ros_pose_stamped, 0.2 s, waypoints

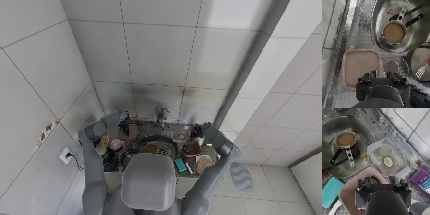R 612 -311 252, 20 34 -92, 86 -51 0, 59. L 605 264 266, 3 -13 -99, -97 -23 0, 30. Camera -97 -69 1400, 69 3 -72, 7 -100 3
right_pose: {position: {x: 0.6116, y: -0.3108, z: 0.2521}, orientation: {x: -0.853, y: -0.483, z: -0.175, w: 0.098}}
right_gripper: {position: 0.0591}
left_pose: {position: {x: 0.6051, y: 0.2636, z: 0.2655}, orientation: {x: 0.782, y: -0.619, z: 0.054, w: 0.041}}
left_gripper: {position: 0.0303}

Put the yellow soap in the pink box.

right_pose: {position: {x: 0.6249, y: -0.3089, z: 0.2488}, orientation: {x: -0.844, y: -0.498, z: -0.173, w: 0.101}}
right_gripper: {position: 0.0586}
left_pose: {position: {x: 0.6053, y: 0.2635, z: 0.2657}, orientation: {x: 0.783, y: -0.619, z: 0.055, w: 0.041}}
left_gripper: {position: 0.0299}
